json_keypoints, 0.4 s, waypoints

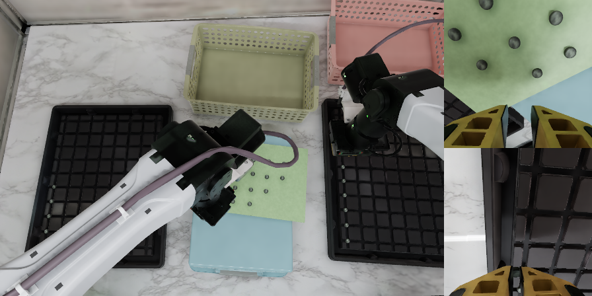R 346 -228 55, -2 -1 -100, 1 -100 1, 7. L 235 69 122, -3 3 -100, -69 -72 0, 18. Camera 145 32 694, 32 0 -95, -3 -100 -1
{"right": {"points": [348.4, -227.4, 174.6, 346.0, -214.5, 54.5, 346.3, -241.5, 54.7]}, "left": {"points": [238.8, 65.9, 242.1, 222.1, 55.5, 122.2, 248.5, 82.9, 122.2]}}

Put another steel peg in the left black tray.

{"right": {"points": [354.4, -234.3, 165.9, 354.1, -223.6, 45.9, 352.5, -246.0, 46.0]}, "left": {"points": [241.2, 47.7, 231.0, 227.6, 34.4, 111.0, 255.0, 60.9, 111.0]}}
